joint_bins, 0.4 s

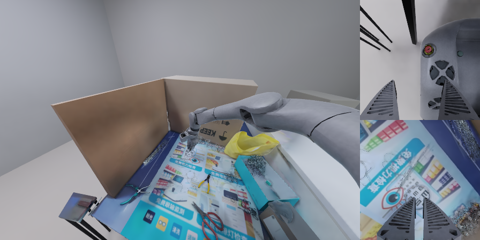R joints 43 -13 -125 -63 28 -19 49, 648 -61 61, 20 5 -98, 90 40 20, 19. L joints 106 3 -5 -97 -2 26 -5, 31 278 -290, 26 0 -97, 1 -100 1, 119. Base. Camera 46 23 667, 87 0 -49, 0 -100 1

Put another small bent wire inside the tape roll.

132 125 128 120 129 124 127 40 128 128 128 128 128 128 128 253 128 128 128
